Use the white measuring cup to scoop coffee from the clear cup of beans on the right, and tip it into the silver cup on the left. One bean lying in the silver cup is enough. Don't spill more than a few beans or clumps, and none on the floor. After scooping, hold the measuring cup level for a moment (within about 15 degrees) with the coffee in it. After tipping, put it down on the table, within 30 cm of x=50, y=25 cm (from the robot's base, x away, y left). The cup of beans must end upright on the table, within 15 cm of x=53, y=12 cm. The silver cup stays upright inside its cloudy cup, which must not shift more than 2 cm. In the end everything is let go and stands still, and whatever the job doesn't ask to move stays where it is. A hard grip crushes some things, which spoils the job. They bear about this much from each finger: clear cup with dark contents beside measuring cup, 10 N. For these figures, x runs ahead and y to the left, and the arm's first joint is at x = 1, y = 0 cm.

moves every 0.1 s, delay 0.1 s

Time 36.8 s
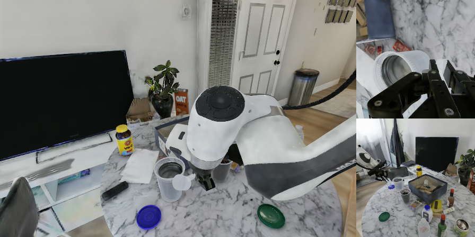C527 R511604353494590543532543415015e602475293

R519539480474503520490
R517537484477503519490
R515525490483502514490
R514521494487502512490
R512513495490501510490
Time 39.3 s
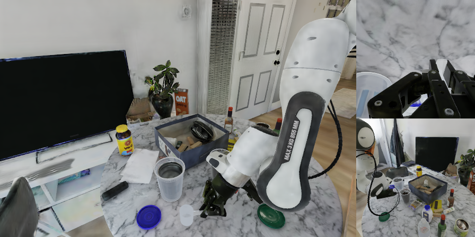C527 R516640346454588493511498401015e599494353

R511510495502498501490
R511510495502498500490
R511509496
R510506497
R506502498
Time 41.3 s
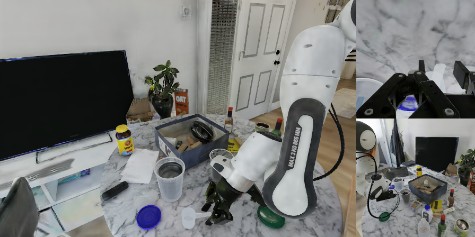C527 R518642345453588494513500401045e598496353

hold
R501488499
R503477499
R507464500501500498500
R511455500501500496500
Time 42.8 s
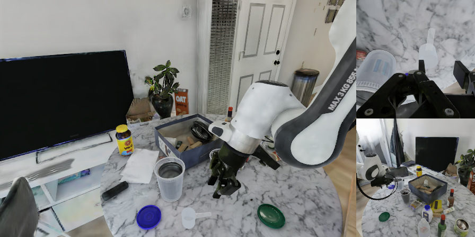C527 R523612346467594495514500401045e618469335

R500500498
R498500499
R498499500
hold
hold
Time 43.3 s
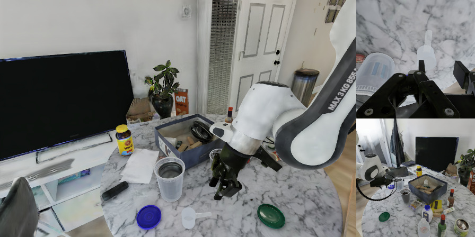C527 R524612345467594495513499401045e618469335

R498499501
hold
hold
hold
hold
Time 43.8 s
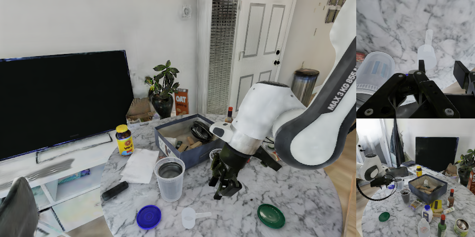C527 R524612345467594495513499401045e618469335

hold
hold
hold
hold
hold
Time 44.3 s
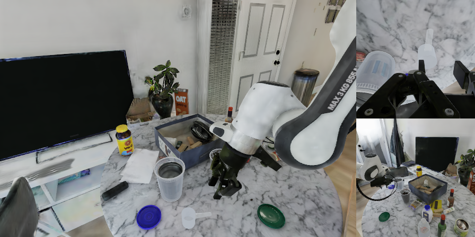C527 R523612345466594495513500401045e618469335

hold
hold
hold
hold
hold
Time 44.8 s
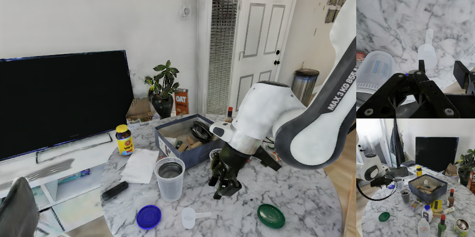C527 R523612345466594495513500401045e618469335

hold
hold
hold
hold
hold
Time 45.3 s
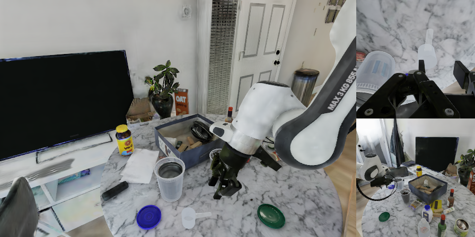C527 R523612345466594495513500401045e618469335

done
